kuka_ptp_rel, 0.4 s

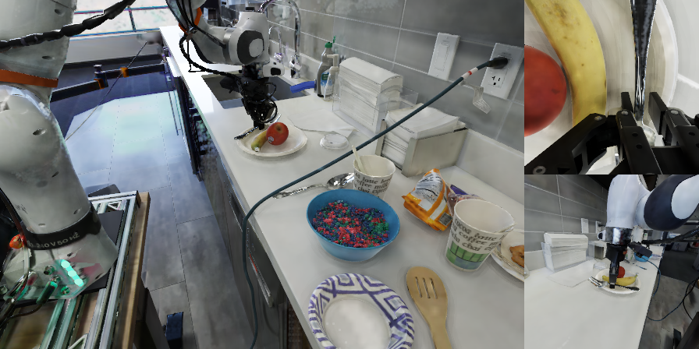R joints 27 29 14 -108 -10 137 13, 485 411 36, 1 0 -100, -54 84 -1, 22. Camera 296 -535 472, 16 82 -55, 97 -22 -4

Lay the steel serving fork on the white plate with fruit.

PTP_REL {A1 -1.04, A2 -7.08, A3 1.32, A4 0.16, A5 2.73, A6 -7.36, A7 -1.70}
GRIP(63.0)
